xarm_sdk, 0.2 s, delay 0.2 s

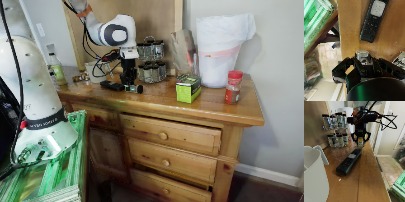R 342 214 28, -7 1 -100, 67 74 -4, 43. Camera 227 -579 348, 25 85 -46, 94 -32 -8
arm.set_servo_cartesian([341.7, 213.7, 27.7, -177.6, -3.7, 137.5])
arm.set_gripper_position(422)

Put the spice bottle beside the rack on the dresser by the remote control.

arm.set_servo_cartesian([352.1, 218.0, 26.9, -178.9, -4.2, 138.0])
arm.set_gripper_position(27)
